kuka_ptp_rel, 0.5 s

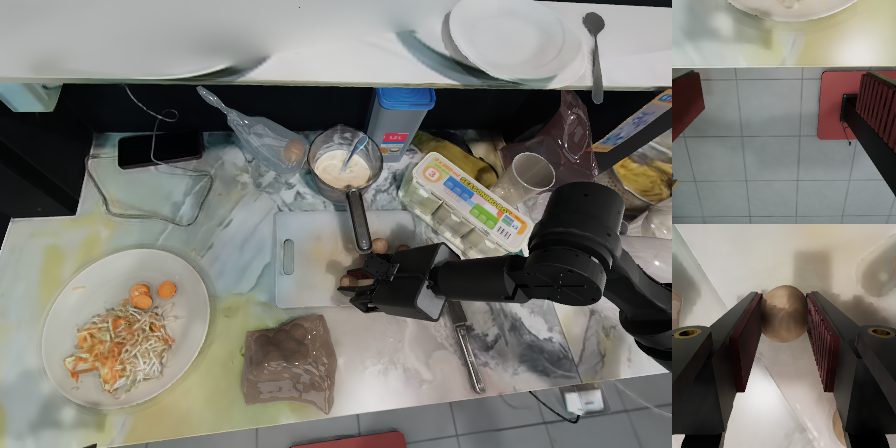R joints -29 86 61 -57 44 74 -5, 568 73 45, 24 35 -91, 82 -57 0, 27. L joints 50 72 -95 -113 -48 143 -49, 370 463 143, 0 1 -100, -2 -100 -1, 86. Camera 433 176 618, 40 -14 -91, -10 -99 11

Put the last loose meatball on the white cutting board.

R: PTP_REL {A1 -0.38, A2 0.33, A3 -0.03, A4 0.60, A5 -0.30, A6 -0.88, A7 -0.42}
R: GRIP(24.8)
